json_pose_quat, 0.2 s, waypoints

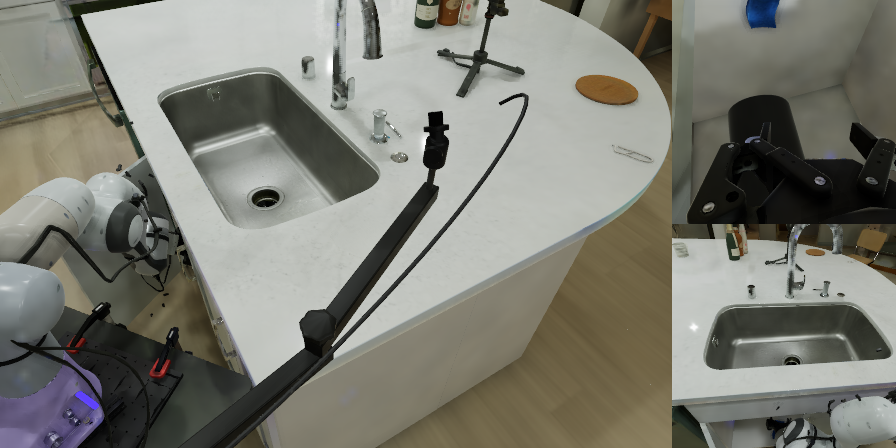R 677 179 340, 60 -41 -69, 72 66 23, 88. Camera -184 -617 1522, 67 24 -70, 34 -94 0
{"arm": {"position": [0.677, 0.179, 0.340], "rotation": [0.391, 0.408, 0.823, -0.057], "gripper": 0.088}}

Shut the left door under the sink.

{"arm": {"position": [0.651, 0.203, 0.370], "rotation": [0.389, 0.405, 0.825, -0.058]}}
